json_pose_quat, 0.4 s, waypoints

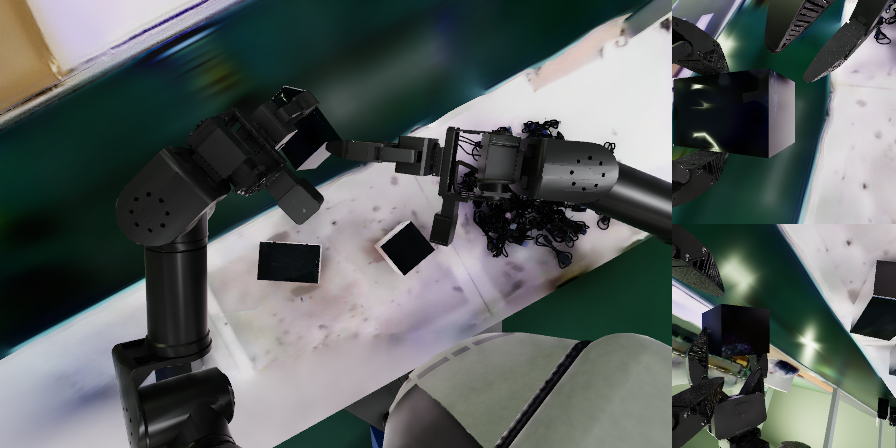R 428 -18 179, 60 70 -38, 3 46 89, 92. L 506 17 145, 23 -41 -88, -14 88 -45, 72. Camera 292 55 890, 3 -2 -100, -48 -88 0
{"right": {"position": [0.428, -0.018, 0.179], "rotation": [0.264, 0.175, 0.813, 0.489], "gripper": 0.092}, "left": {"position": [0.506, 0.017, 0.145], "rotation": [0.096, -0.097, 0.965, -0.225], "gripper": 0.072}}

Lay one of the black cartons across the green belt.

{"right": {"position": [0.421, -0.029, 0.194], "rotation": [0.264, 0.176, 0.815, 0.484]}, "left": {"position": [0.514, 0.025, 0.157], "rotation": [0.099, -0.097, 0.965, -0.224], "gripper": 0.066}}
